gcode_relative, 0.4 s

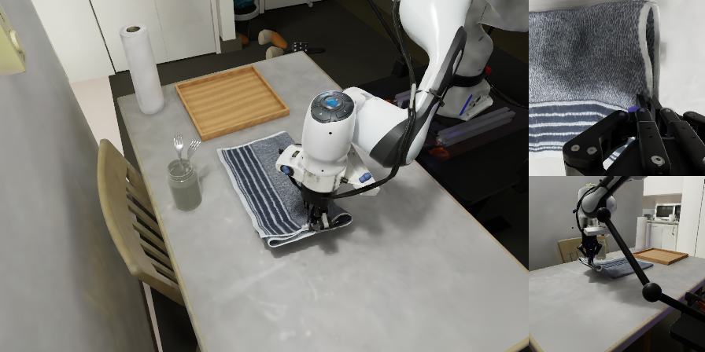R 656 247 88, 0 0 -100, 18 98 0, 9. Camera 964 632 803, -28 -60 -75, -90 43 0

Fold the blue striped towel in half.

G91 G1 X-4.2 Y-49.0 Z68.0 A0.1 B-0.1 C1.9 S0.1
